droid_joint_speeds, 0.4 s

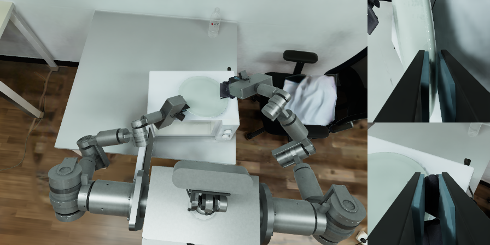R joints 151 -91 44 88 33 -81 -152, 552 -129 137, 58 47 -66, 54 -83 -12, 10. L joints 44 78 -20 -110 -17 65 52, 437 79 58, 57 -58 -58, -40 42 -81, 6. Camera -37 54 1063, 37 2 -93, 10 -100 2

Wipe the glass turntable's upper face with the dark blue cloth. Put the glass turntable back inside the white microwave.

[0.14, -0.24, -0.21, -0.66, 0.20, 0.53, -0.16, 1.00, 0.02, 0.00, -0.01, -0.02, 0.04, -0.03, 0.00, 1.00]
